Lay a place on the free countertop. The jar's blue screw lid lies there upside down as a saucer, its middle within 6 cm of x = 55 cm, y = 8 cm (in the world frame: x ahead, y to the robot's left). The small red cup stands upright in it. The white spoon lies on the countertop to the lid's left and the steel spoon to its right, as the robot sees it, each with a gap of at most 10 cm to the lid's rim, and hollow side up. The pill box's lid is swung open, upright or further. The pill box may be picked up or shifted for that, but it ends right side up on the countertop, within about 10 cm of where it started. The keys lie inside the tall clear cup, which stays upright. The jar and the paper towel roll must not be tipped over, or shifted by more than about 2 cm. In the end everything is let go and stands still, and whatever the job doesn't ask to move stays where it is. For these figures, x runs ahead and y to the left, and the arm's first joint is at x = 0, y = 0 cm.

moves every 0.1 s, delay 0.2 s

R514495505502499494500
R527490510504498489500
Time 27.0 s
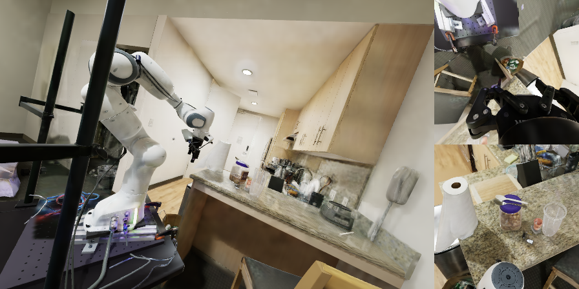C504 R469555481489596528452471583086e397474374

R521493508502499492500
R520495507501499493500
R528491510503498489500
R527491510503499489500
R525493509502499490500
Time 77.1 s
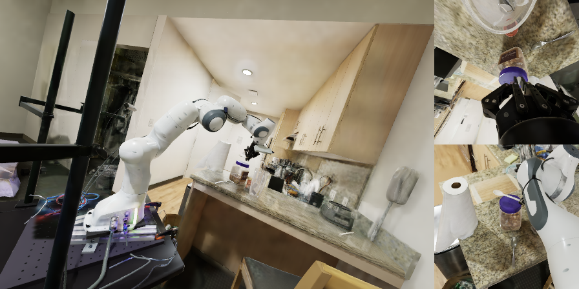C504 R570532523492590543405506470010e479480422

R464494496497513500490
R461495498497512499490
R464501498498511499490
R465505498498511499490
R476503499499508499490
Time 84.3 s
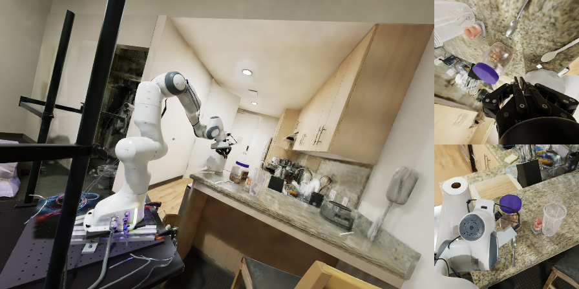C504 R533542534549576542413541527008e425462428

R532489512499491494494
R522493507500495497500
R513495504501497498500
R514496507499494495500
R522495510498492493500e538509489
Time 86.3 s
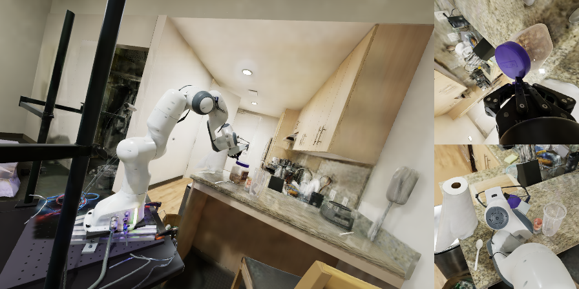C504 R558540544555564554425566497000e463469419

R500504499
R500504499
R500504499
R500504499
R500504500
R500504500
R500504500
R500504499
R500504499
R499504494
R499503489
R500504484
R500504483
R502504484
R504504484
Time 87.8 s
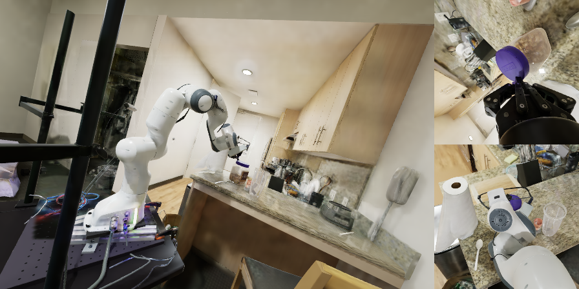C504 R558540540555564554425566497000e462468418

R506504485
R507504486
R509504488
R510504490
R512504492
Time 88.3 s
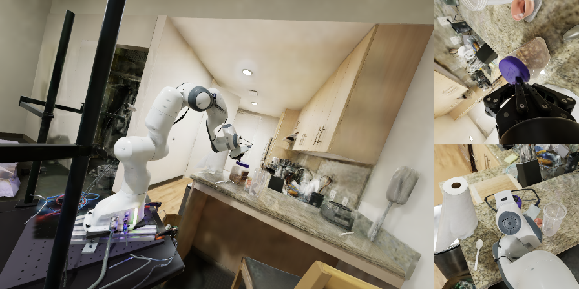C504 R561540533555564554425566497000e461467415

R514504493
R514504496
R514504497
R514504499
R513504501
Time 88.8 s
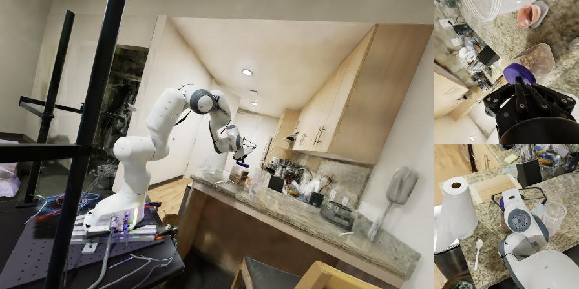C504 R568540530555564554425566497000e465469413

R508504501
R502504500
R499495499
R499487499
R490486496499500495500
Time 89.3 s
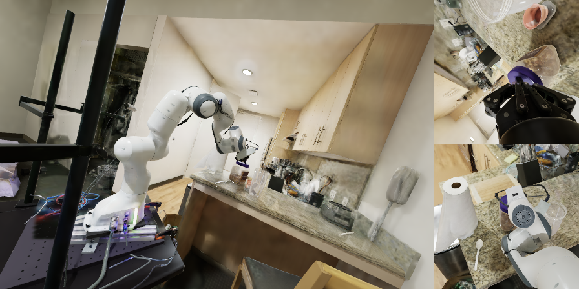C504 R572540531554564554425566497000e468470413

R481491492499500489500
R475500493499502488500
R483498496500502492500
R490497501500501493500
R491499498500500492500
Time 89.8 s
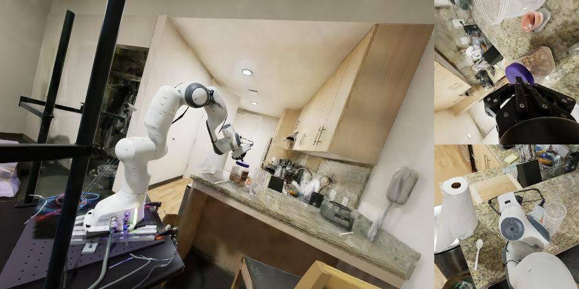C504 R564537528562559552433574496000e457466417

R486501498500501490500
R489497499500502490500
R484500501499502487500
R489499502499501491500
R488502503499502489500
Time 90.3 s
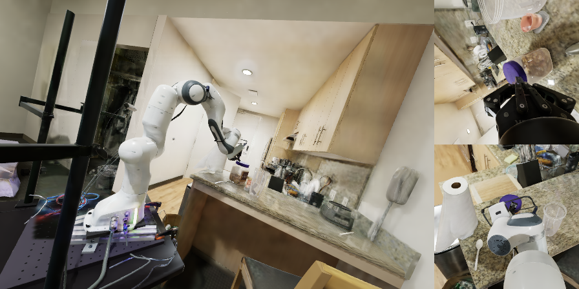C504 R558539528570550550444583495000e451464420

R491504503498502488500
R489505505499502489500
R492502506499502490532
R500501503498502490532
R499505505499502490529
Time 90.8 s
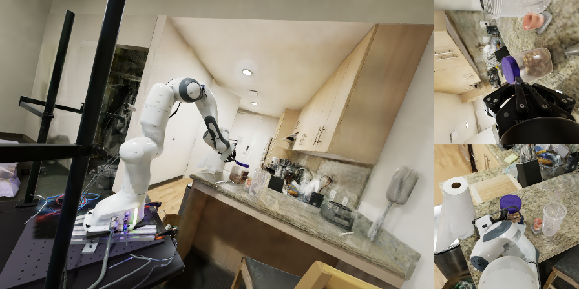C504 R552542529580538547460592494001e445463423

R498502505500502493520
R502500504499502493512
R504500505498502493500
R505503506498502492500
R504502505499501493500
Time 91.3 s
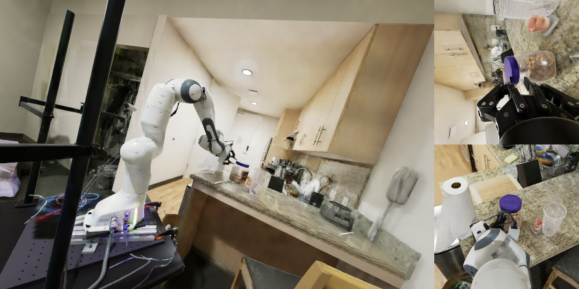C504 R552544531586527542473596492032e445463424

R503499503500501496500
R501496502
R500496502
R500496501
R500497501
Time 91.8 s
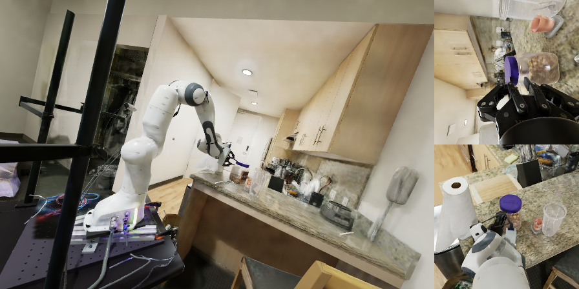C504 R553546532589522540480598491032e449464425

R500497501
hold
hold
hold
hold
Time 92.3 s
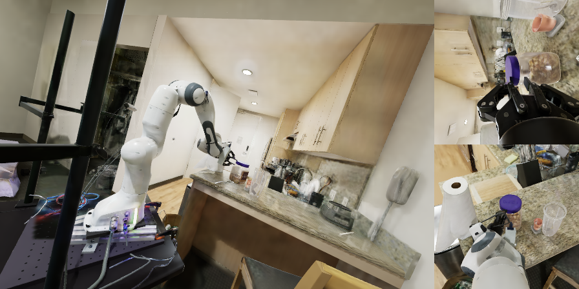C504 R553545532589522540480598491032e449464425

R505500500
R509500500
R511500502
R510502504
R508501505
R508501504
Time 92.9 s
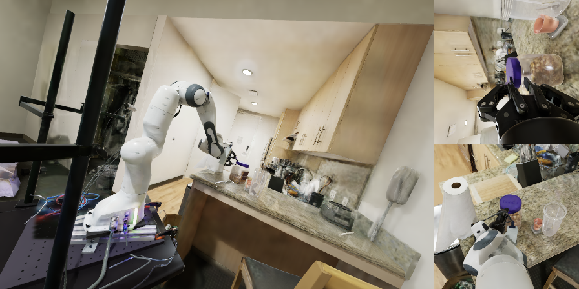C504 R556545532589521540480598491032e451465425

R505502503
R503502501
R500502500
R499502499
R499502499500499500469
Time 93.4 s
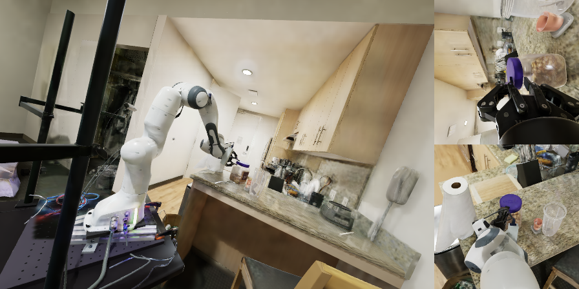C504 R558544533589521540480598491032e453466425

R499502499500499500469
R500501500500499500471
R500501500500500500476
R500500500500500500476
R500500500500500500476
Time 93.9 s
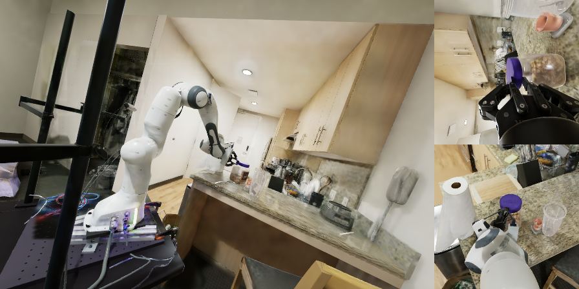C504 R558545533589521540481598491024e453465425

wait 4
R500495500
R500490500
R500485500
R500485500
R500480500
R501474500
R500481500
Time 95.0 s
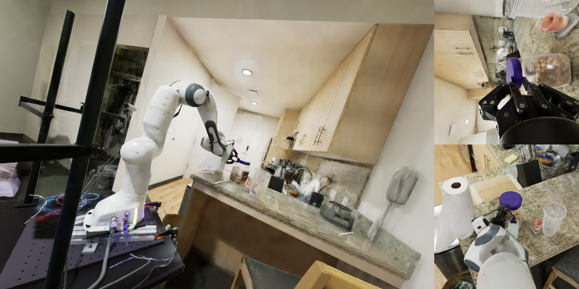C504 R558539533589521541481598491024e450464424

R500495499
R500504499
hold
hold
hold
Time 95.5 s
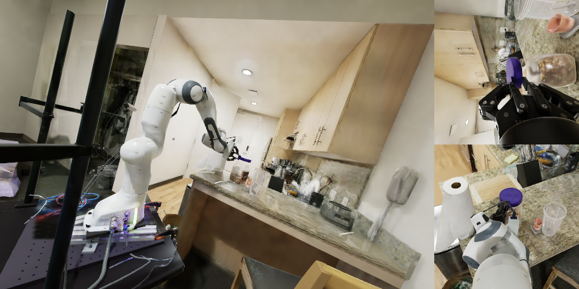C504 R558533533589521541481598491024e445463424

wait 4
R487499495
R473497490499500499490
R463497484497501498490
R463499483496501498490
R471503487497501499490
R473506487495501498490
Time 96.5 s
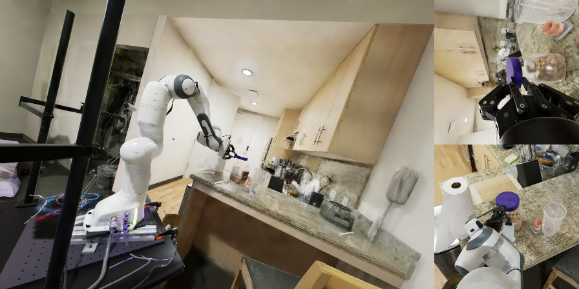C504 R547533529589521540482598488024e434462423

R470509487494501497490
R470510487494501498490
R472511488492502496490
R474516488489502496490
R479516490491502496490e486502496
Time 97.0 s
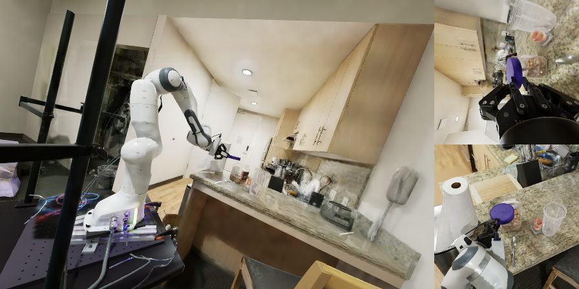C504 R533537523591521536486597478024e417462423

R482516490490502497490e491501496
R484516492487502496490
R489512494473497492490
R496503498461492487490
R503497499457491487490
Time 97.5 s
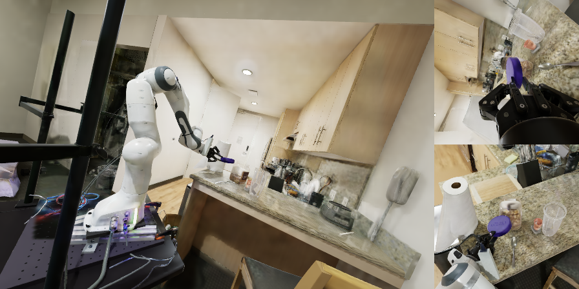C504 R522546519593522530494588454024e411463422

R501499500458491488490
R499499500458491487490
R499498499458491487490
R500500499458491488490
R500499499457491488490e495502501
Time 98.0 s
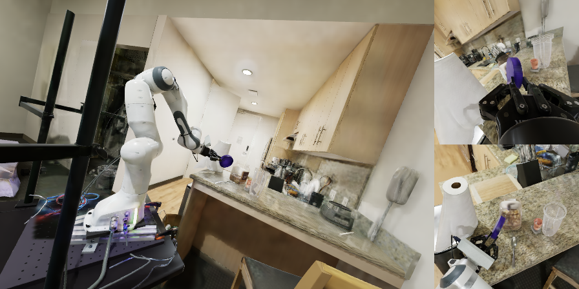C504 R522546519593521529523526406024e407464424

R500499500457491487490e496502501
R500499500458491487490
R500499499458491488490
R501498499458491488490
R495504498469494491490
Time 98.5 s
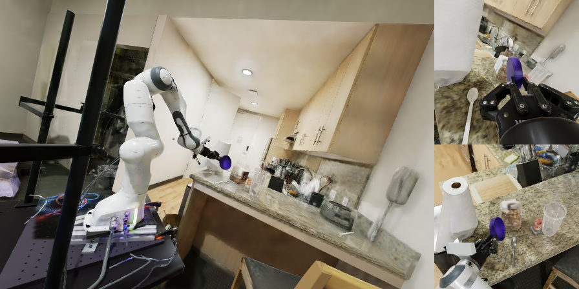C504 R522546519593521529536444425024e404465426

R490511496480498494490
R485516493483500495490
R484515492483501495490
R482518491482501495490
R481519491482500495490
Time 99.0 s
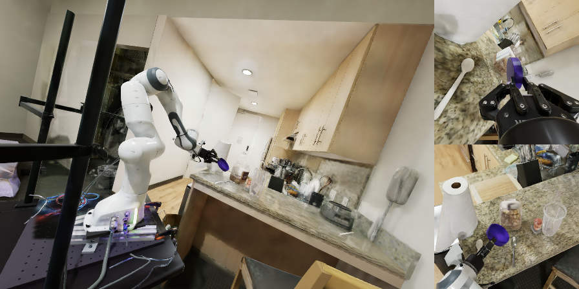C504 R518551517594522525530411464024e399468428

R479523490483500496490
R479524490484500496490
R487515494490501498490
R492516496492500498490
R494521497490500498490
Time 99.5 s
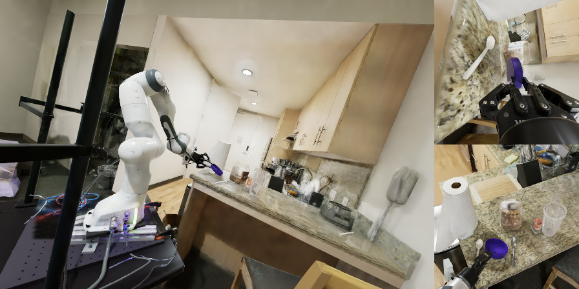C504 R508562512596521519523403494024e395470430

R495523497494500499490
R498515500e508500511
R502510501
R501511501
R500507500500500500516
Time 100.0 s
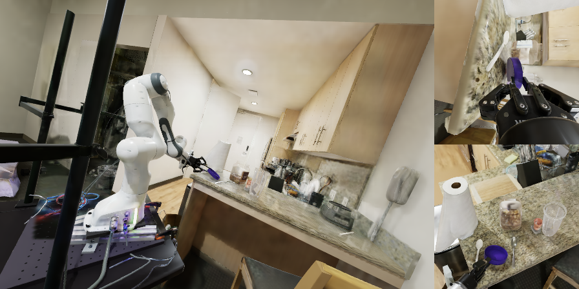C504 R505571511596521517521402504024e396471434

R500503500500500500516
R500501499500500500516
R500501499500500500510
hold
hold
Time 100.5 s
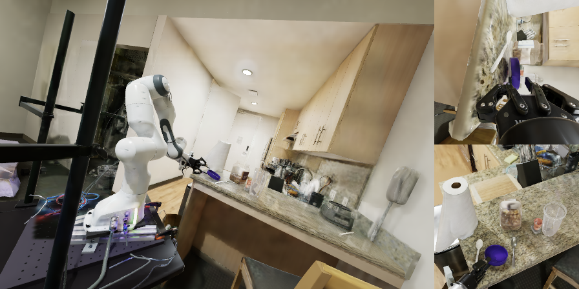C504 R505573511596521517521402504039e398471436

hold
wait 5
R499505499499500508500
R499508499498500517500
R500508499496500522500
R504503499496500519500
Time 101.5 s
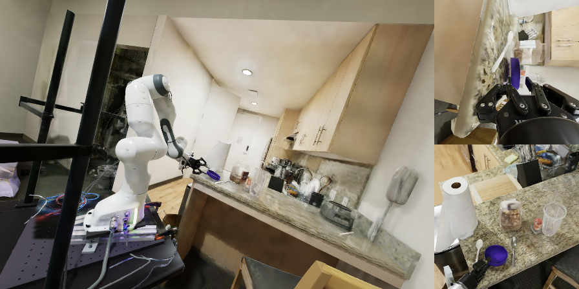C504 R505575511595528517528404505040e399470435

R500503501497500518500
R499505501497500518500
R497503500497500514500
R495500499498500510500
R494497499499500504500
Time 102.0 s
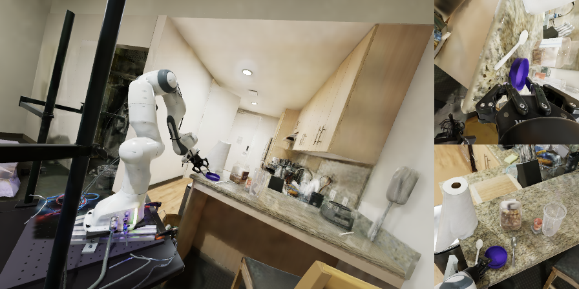C504 R505578511579560514559420510040e410464427

R495496498
R497497497
R494497497
R494495498e497499492
R496496499e501498492
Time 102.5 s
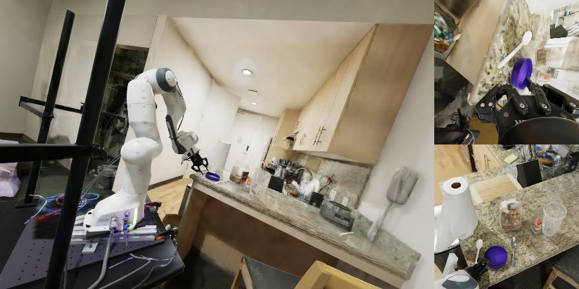C504 R502578511575565513564424511040e410464424

R500498498
R502500499
hold
hold
hold
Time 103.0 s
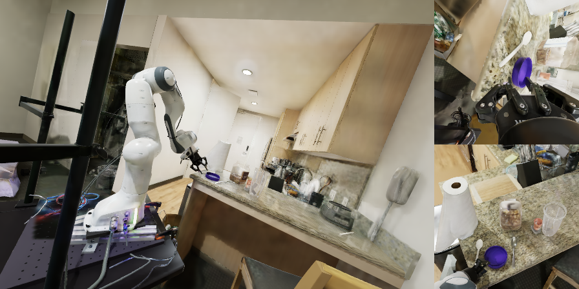C504 R500577510575565513564424511040e408463422

hold
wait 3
R498489498
R497477497
R498475496507506501500
R499483496513511502500e493500485
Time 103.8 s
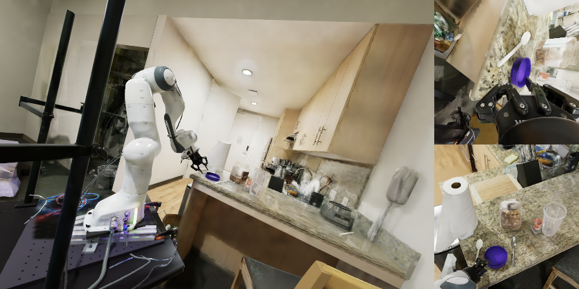C504 R500574510575565513564424511040e408463421

R504490496514513503500e503498489
R507488496513513504500
R508488495513512504500
R508488493514512503500
R511489491514513503500
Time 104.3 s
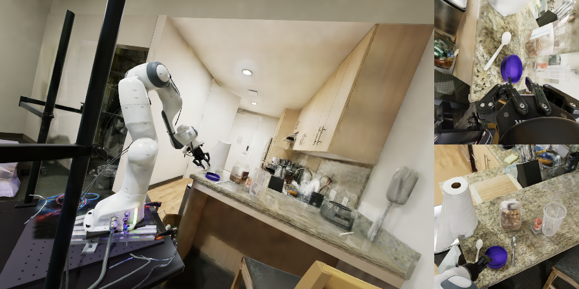C504 R502566509574566512567428481040e404463415

R513490491513513504500
R516490492513513505505
R517491492513514504505
R519492492512514504505
R521493493512514504500e511497501
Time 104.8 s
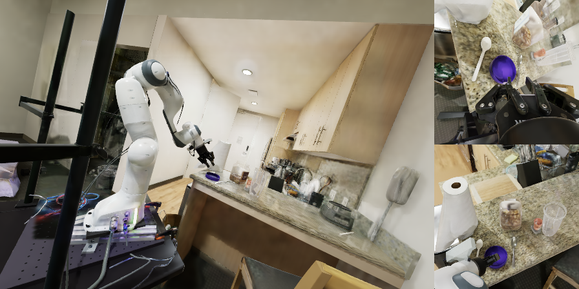C504 R509561504572568510563442448043e404464413

R524494494512514505500
R526495494511514505500
R527495496511514505500
R527495496510515505500
R530497498510515505505
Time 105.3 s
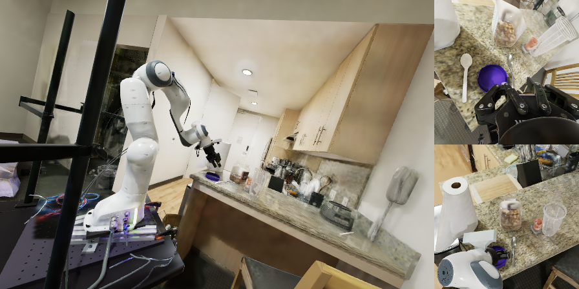C504 R521558500568573506549460422046e410462415

R532496499510515505505
R533498500510516505506
R534498500509516506500
R534498503508516505500
R535498504508516505500
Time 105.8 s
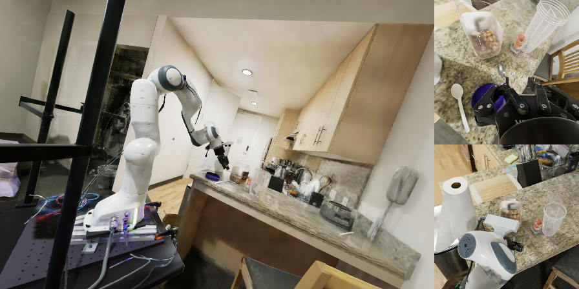C504 R538557498562578501526480406053e424461419

R535499505507517505500
R535499506507517505500
R534500507507517505505
R533500507506517505505
R531501506505517505500
